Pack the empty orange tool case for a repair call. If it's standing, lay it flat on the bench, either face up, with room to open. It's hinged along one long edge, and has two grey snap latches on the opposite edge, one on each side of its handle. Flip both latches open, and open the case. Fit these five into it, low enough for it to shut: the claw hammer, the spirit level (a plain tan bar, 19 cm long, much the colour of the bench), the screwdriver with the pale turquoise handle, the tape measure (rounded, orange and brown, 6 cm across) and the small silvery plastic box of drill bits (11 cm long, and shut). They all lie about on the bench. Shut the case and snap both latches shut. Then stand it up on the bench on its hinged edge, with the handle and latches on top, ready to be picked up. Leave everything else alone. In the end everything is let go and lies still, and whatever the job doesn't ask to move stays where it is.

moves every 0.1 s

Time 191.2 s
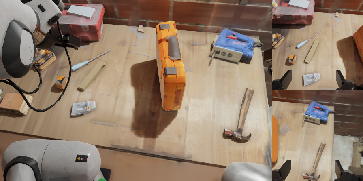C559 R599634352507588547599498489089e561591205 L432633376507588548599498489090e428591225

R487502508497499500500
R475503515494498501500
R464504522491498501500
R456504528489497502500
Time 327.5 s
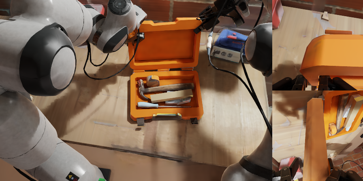C559 R550676433423562483496469405062e585599332 L481687428500590543600499501023e444567309

R501501502 L498499504
R501501502 L498499504
R501501502 L498499504
R501501502 L498499504
R501501502 L498499504
R501501502 L498499504
L498499504
L499499504
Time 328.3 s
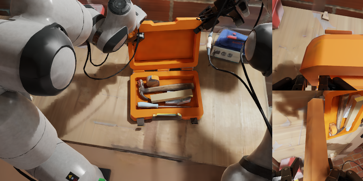C559 R550676434423562483496469405061e585599332 L481687428500590543600499501023e444567309

L499499504501500500526
L499499504501500500526
L500499504501500500526
L502499503501500499517
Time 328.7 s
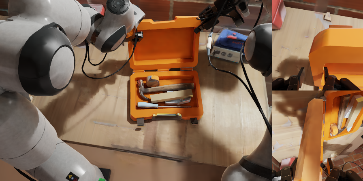C559 R551677435423562484495469405061e585600333 L478686429499590543600500502043e444567309

R500498498 L507501502500501499505
R500498497 L509502501
R499498497 L509503500
R499498497 L508503501
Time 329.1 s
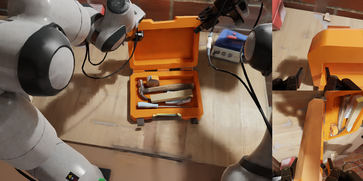C559 R551677435423562484495470405061e585600333 L479686429499590543600500501048e444566309

R500498497 L505503501
R500498497 L502503502
R499498497 L501503503
R499498498 L500503503
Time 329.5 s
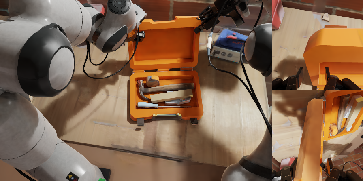C559 R551676434423562484496469405061e585600333 L480686428500590543600500501048e444566309

R499499498 L499489498
R499499498 L498475493
R499499498 L498462488
L482465484
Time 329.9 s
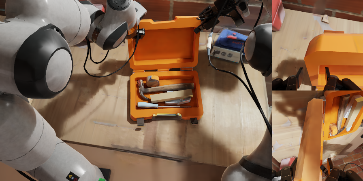C559 R551676434423562483496469405061e585600333 L481683429500590543600499502048e443566308

L466472481
L454483480
R500497495502500500500 L447493477
R502496492505500500500 L442497478
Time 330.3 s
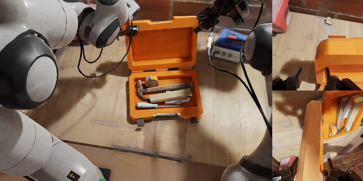C559 R550676434423562483496469405061e585599332 L474676427501590544600499500049e438564301

R504494483511500500500 L434498477
R505492474516499500500 L427499475
R504490461521498500500 L429502469498498501513
R502489455524498499500 L445502461497500500514
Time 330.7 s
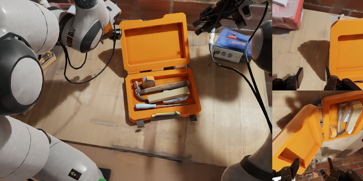C559 R551674429422562490499483401061e584590325 L455677423498591542600500503055e433563296

R500491451526495499500 L471502454495502499513
R499494449526492499500 L487503450494503499500
R498498451525489499500 L496504449493502499500
R497502455525487499500 L498504449493502499500
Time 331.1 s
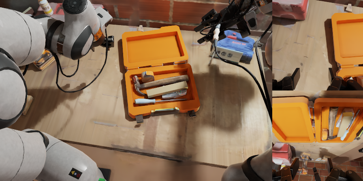C559 R550671415422563497510507401061e582577311 L450679413498593537600501503062e429563289

R496506460524485499500 L500505449493502498500
R496508463524485499500 L501505448493502498500
R495509464525485499506 L502505448494502498500
R495510465525485498506 L503505448494502498500
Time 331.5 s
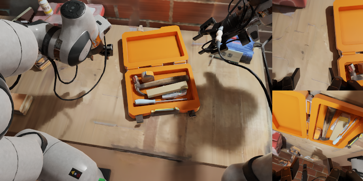C559 R548672403422562497526528408064e581572302 L449682403498595530600501503062e425563282

R495512462525485498508 L503505448494502498500
R495513461525484498500 L502505448493502498500
R496516460525485498508 L501504449493502498500
R497519459525485498505 L501504449494502498500
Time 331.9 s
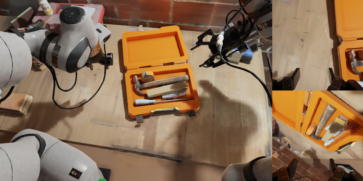C559 R546677391422562496541548423073e579568295 L449684391498597523600501502062e422564275

R497523460524486498507 L502504450494502498500
R497526461523486498500 L502505450494502498500
R498529464523486498506 L501505450494502498500
R498530466522487497500 L501505450494502498500
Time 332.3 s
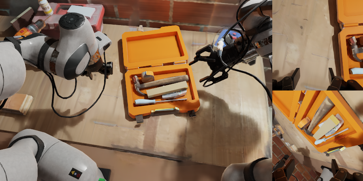C559 R544683379421562496551561439077e578566290 L449686382498598517600501502062e420566270

R499533469521487497506 L501505450495502498500
R499534471521488497500 L501505450495502498500
R500534475520488497506 L501506451495502498500
R500534479519489497500 L501506451495502498500
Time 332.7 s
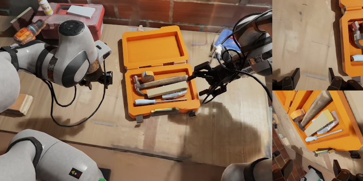C559 R543695368421562497558572461085e578566288 L449689369498600510600502502062e416569262

R501531484517490497505 L501506452495502498500e475523459
R502530489515491497500 L501506452495502497500e475525459
R502528493512493497500 L502506452495501497500
R503528497510494498500 L503506452495501497500
